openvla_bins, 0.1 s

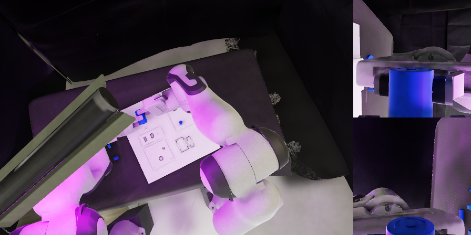R -143 -18 1061, -91 41 9, 16 14 98, 32. L -149 12 1050, 91 -34 22, 13 -27 -95, 53. Camera 1257, 0 -21 -98

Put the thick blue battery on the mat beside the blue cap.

128 128 128 128 127 128 0 127 128 128 128 128 129 180
